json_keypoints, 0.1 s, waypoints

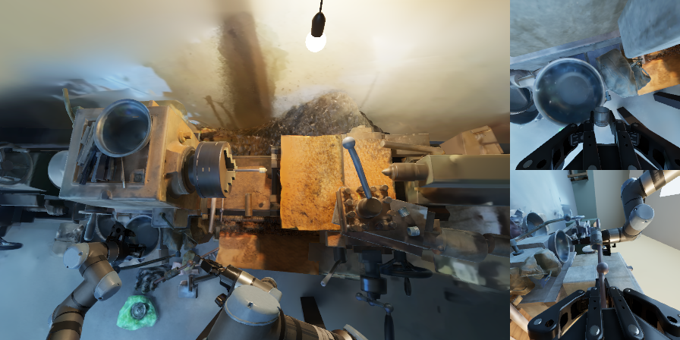R 418 173 123, 48 87 -4, 10 -1 100, 11. L 467 466 15, 0 -8 -100, -36 -93 8, 29. Camera 506 -167 1050, 24 11 -97, -7 -99 -13
{"right": {"points": [359.4, 68.0, 127.5, 416.0, 173.2, 107.6, 419.1, 172.7, 138.9]}, "left": {"points": [466.8, 475.9, 134.6, 458.1, 442.9, 17.0, 475.5, 488.5, 13.1]}}

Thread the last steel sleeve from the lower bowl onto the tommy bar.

{"right": {"points": [359.8, 67.4, 128.3, 416.9, 172.4, 113.6, 418.9, 172.2, 133.5]}, "left": {"points": [404.1, 424.1, 214.9, 396.6, 412.7, 95.3, 410.3, 427.3, 94.7]}}
